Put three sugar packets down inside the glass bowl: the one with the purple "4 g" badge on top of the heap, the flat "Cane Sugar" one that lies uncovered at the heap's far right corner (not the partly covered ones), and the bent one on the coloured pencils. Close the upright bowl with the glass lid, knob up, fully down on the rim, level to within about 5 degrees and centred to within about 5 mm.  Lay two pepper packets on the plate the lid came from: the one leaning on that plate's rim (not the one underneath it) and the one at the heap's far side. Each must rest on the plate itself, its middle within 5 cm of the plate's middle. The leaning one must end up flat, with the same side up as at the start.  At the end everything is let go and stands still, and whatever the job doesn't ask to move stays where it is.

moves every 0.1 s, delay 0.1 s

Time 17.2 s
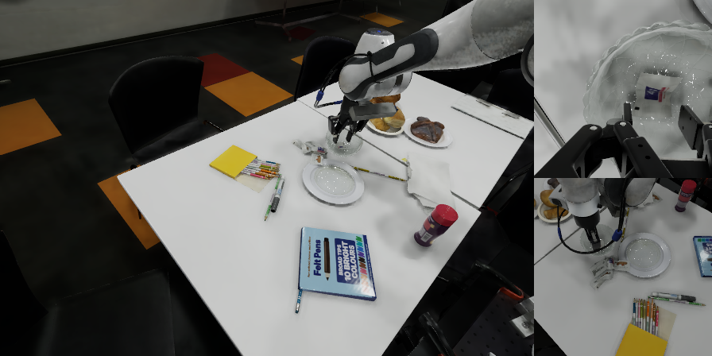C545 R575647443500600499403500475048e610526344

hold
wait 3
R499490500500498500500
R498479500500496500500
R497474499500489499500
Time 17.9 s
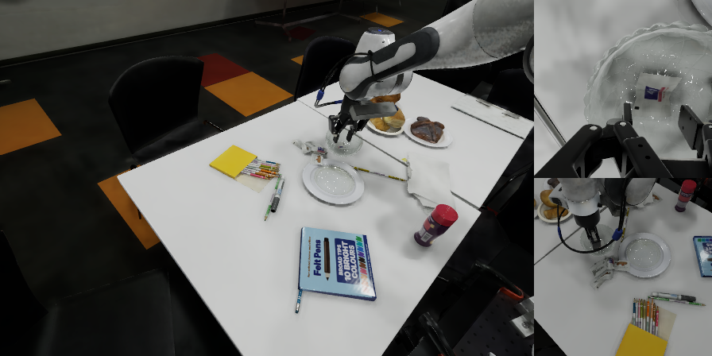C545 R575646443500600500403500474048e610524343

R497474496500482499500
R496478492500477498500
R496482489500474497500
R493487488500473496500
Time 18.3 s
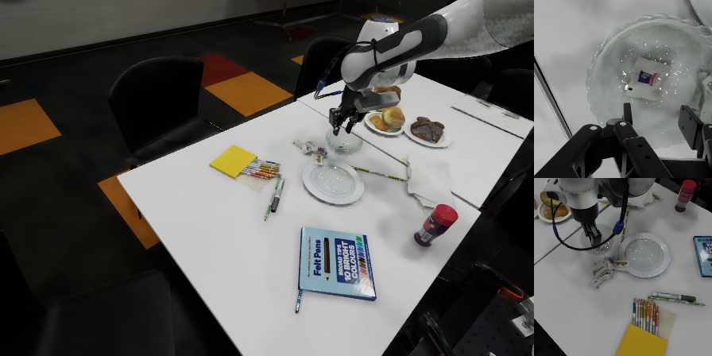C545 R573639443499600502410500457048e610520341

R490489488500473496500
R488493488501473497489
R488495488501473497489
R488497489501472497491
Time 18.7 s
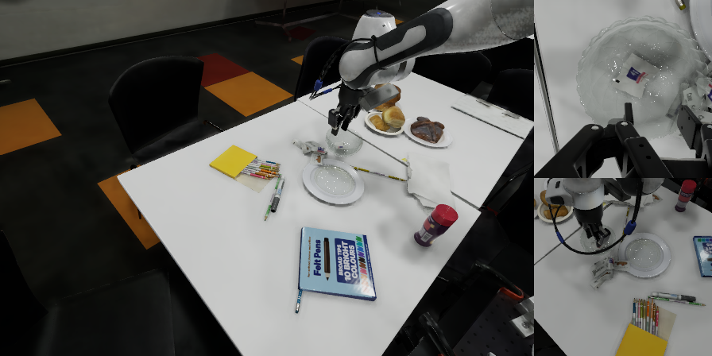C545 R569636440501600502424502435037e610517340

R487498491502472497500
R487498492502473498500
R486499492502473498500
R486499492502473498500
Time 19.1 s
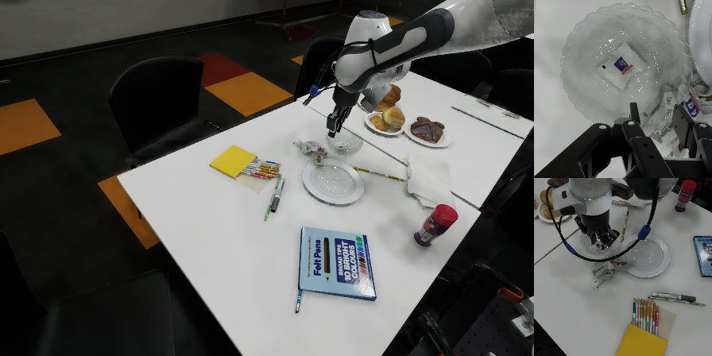C545 R564636437502600504444504417037e609516339

R486498492503473498500
R486498493503473498500
R487498493503473498500
R492498496502480498500
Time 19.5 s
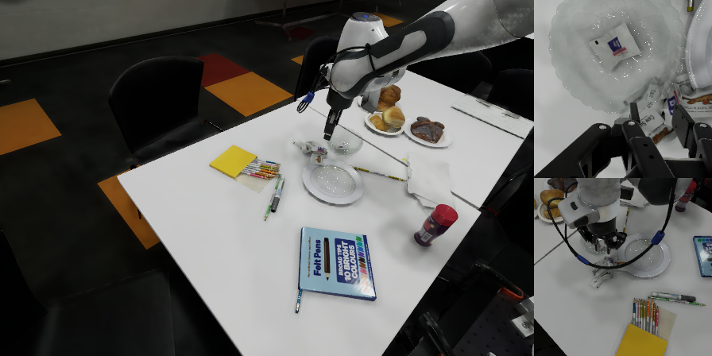C545 R559636434501600506468506406037e609515338

R493498497502482498500
R494497498502483498500
R493498498502483499500
R495498499501487499500
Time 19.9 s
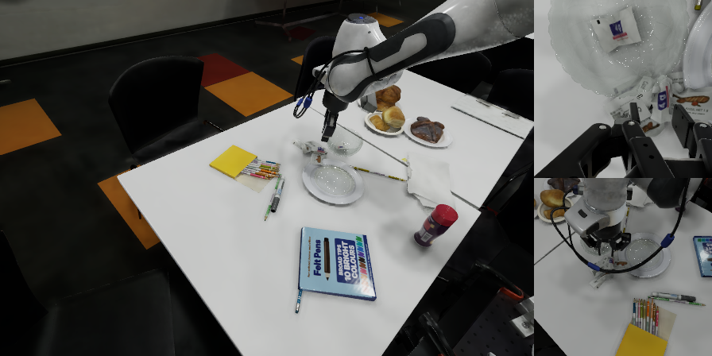C545 R556636432502600508484508402037e609514337

R495498499501492499500
R495497500501495500500
R494497500501497500500
R495497500
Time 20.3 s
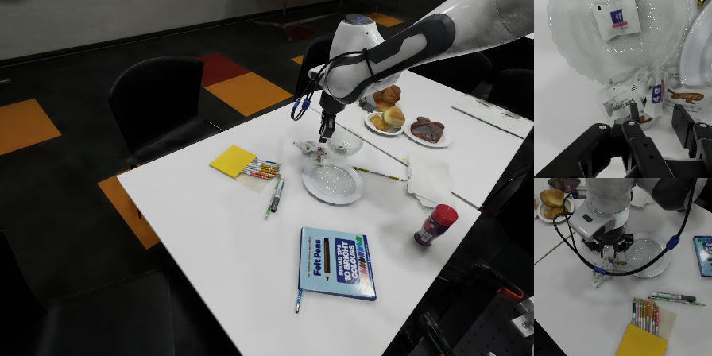C545 R554636431501600507490508401037e608514337

R497498501
R499498502
R500498503
R501498504
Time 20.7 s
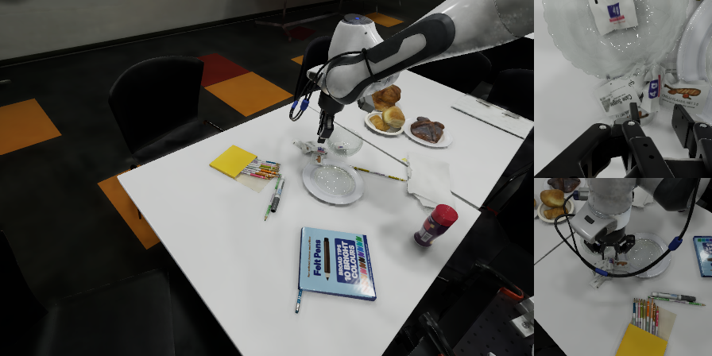C545 R553636430501600508491508401037e608514337

R501498503
R501499503
R501499502
hold
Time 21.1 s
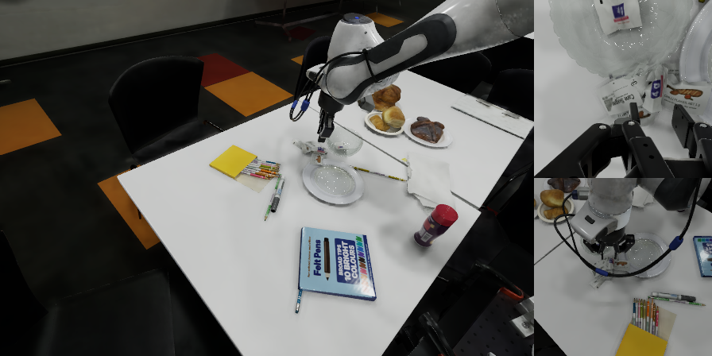C545 R553636431501600508492509401037e609514337

hold
hold
hold
hold
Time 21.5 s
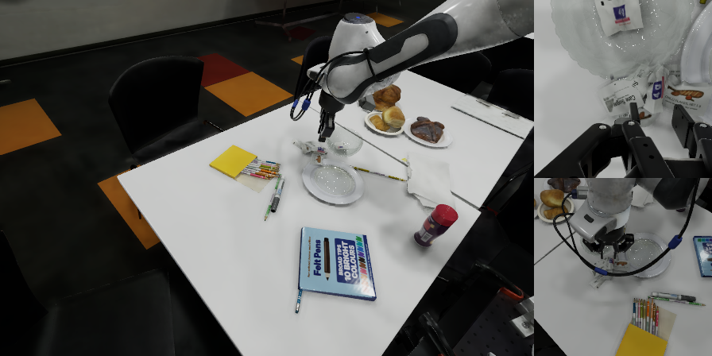C545 R554635431501600508492508401037e609514337

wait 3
R500510499
R500518498
R500524498500501500500
R500527498
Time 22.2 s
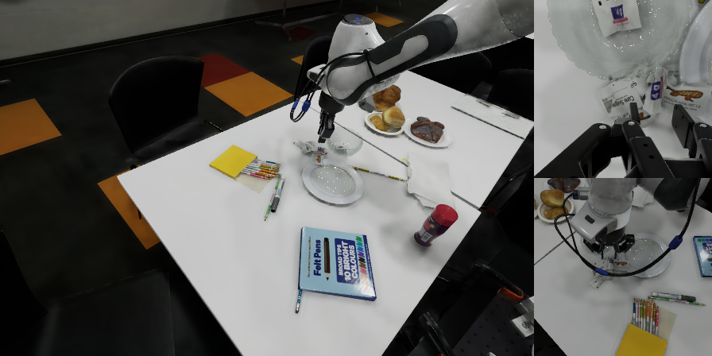C545 R554637430501600508491508401037e609515338

R500526500
R500522501
R500517502
R500514502
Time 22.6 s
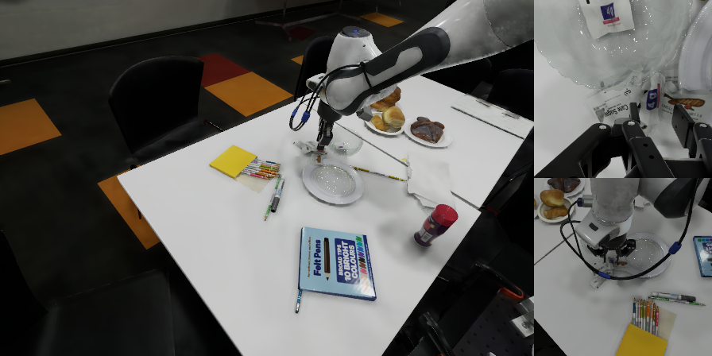C545 R554643429501600508491508401037e608517339

R501513502
R501514502
R502515501
R502513502
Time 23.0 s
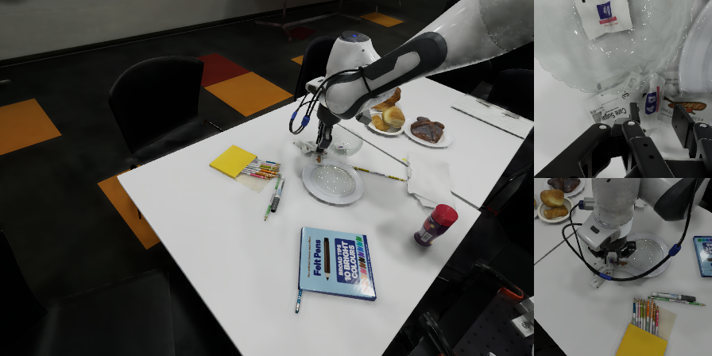C545 R554645429501600508490508401037e608518339

R502510502
R502508503
R501506503
R502506503
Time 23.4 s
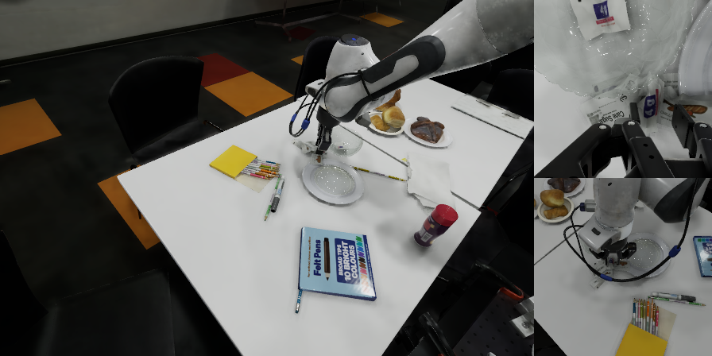C545 R554646429501600508490508401037e608519339

R502506503
R501505503
R500504502
R499502502
R498500502
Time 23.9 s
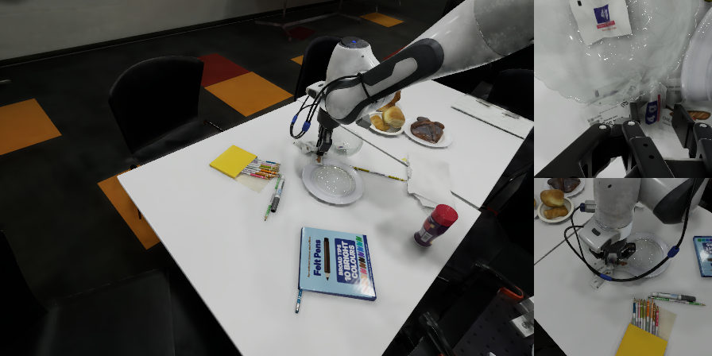C545 R555648429501600508491508401037e608519339

R498499502
R498499502
hold
hold
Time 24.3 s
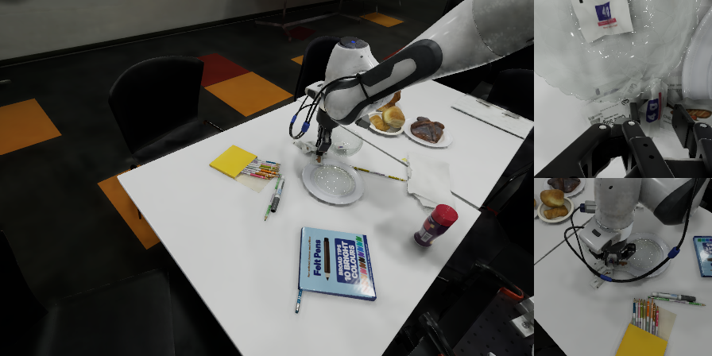C545 R554648429501600509491509401037e607519339

hold
hold
hold
hold
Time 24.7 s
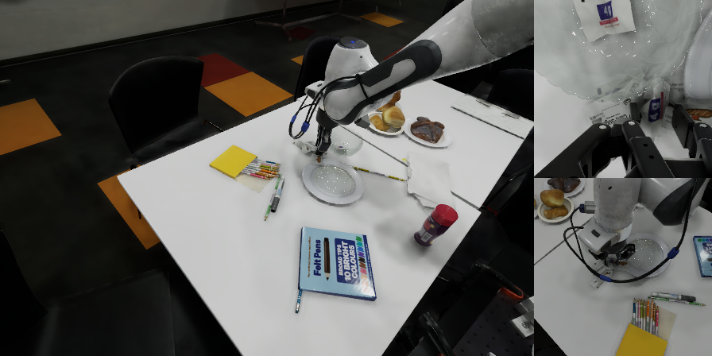C545 R554648430501600509491509401037e607520339

hold
R501500499500500499463
R501500499500500499463
R501500499500500499465
R501500499500500500475
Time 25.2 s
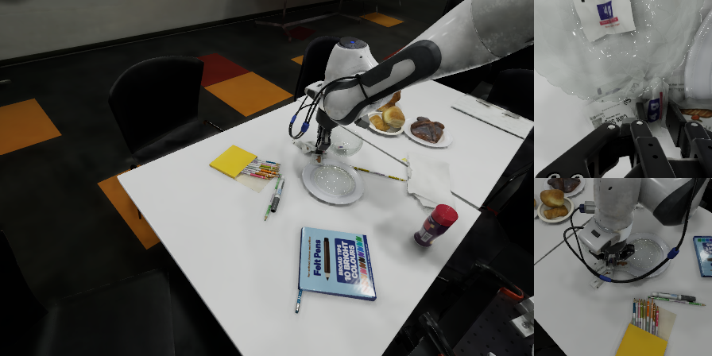C545 R554648430501600509491509401023e607520339

R501500499500500500477
R501499499500500500479
R501499499500500500480
R501500499500500500480
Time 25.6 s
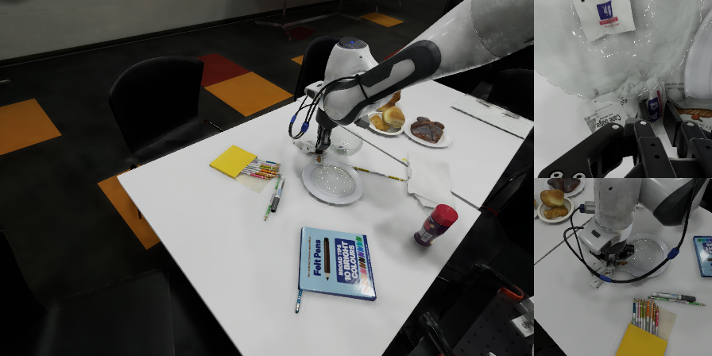C545 R554648430501600509490509401020e607519339

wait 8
R500487499
R501475499
R512458505498500500490
R523445509495500500490
R536455513493500500490
R542470516493499501490
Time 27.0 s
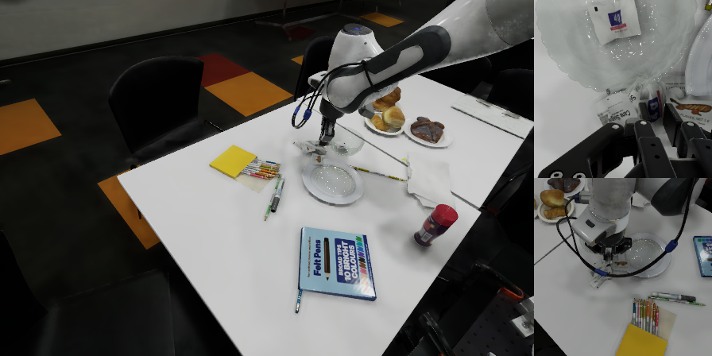C545 R559637433504600508489508401020e610515339

R542487518492499503490
R528498512493498503490
R516511507494498504490
R504519504496498504490
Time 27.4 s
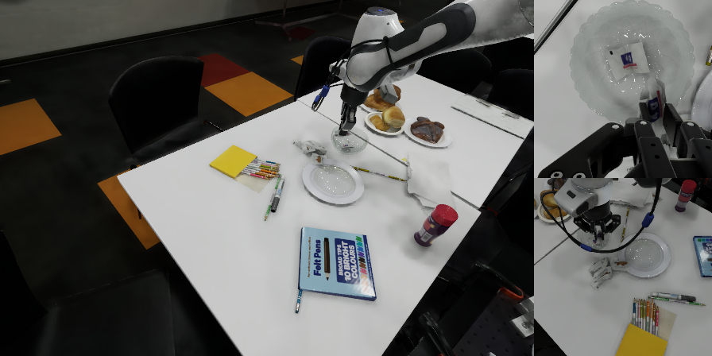C545 R574634437504600503488504401020e616513340

R498524503496498504490
R496524504497498504490
R496521507498498504490
R496517508498498505490
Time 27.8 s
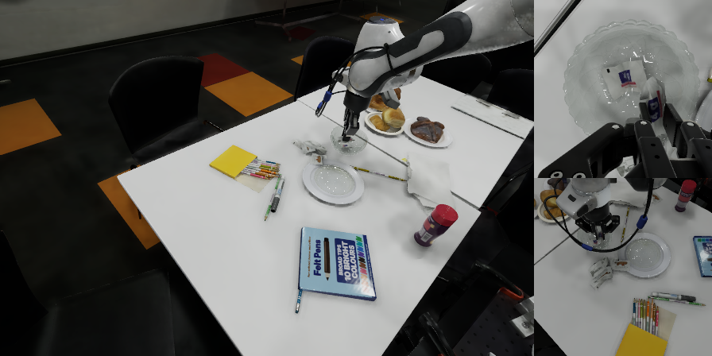C545 R576640436505600500489501401020e617516342

R496514509499498505490
R494510509499498505490
R492509509500498505490
R491510508500499505490
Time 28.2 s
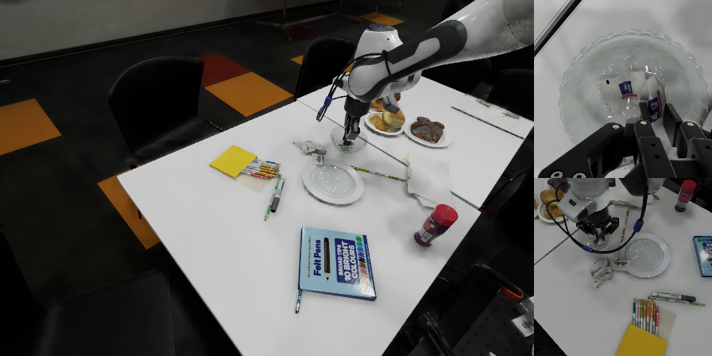C545 R577644436505600499489499401020e617518343

R490511507500499505490
R490510507500499505490
R490507507500499505490
R490504507500499505490
